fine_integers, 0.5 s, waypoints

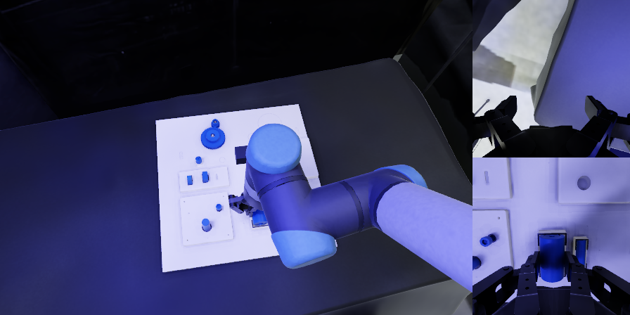R 343 -105 49, 0 0 -100, -13 -99 0, 31. L 277 571 152, 0 0 -100, 30 -95 0, 85. Camera 146 8 748, 43 -12 -90, -26 -97 1
34319,-10522,4918,31340,-2082,29,3074,27746,57089,15242,-31026,-4825,54,8463

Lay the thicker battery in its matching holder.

34295,-10524,4766,31329,-2200,111,4400,27745,57102,15241,-31057,-4650,5,8497
